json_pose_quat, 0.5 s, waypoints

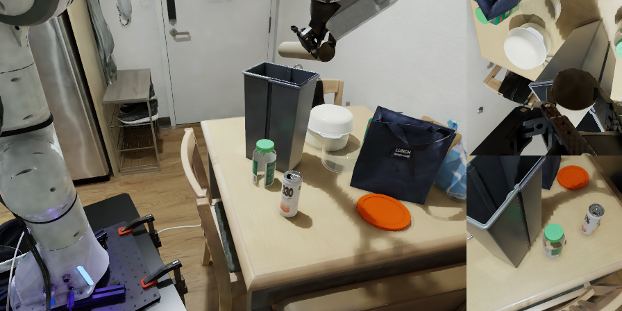R 662 -106 493, 46 36 -82, -89 18 -42, 45. Camera 71 -614 683, 45 69 -56, 84 -54 0
{"arm": {"position": [0.662, -0.106, 0.493], "rotation": [0.303, -0.640, 0.706, -0.023], "gripper": 0.045}}

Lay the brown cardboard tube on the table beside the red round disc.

{"arm": {"position": [0.662, -0.235, 0.465], "rotation": [0.216, -0.557, 0.798, 0.079]}}
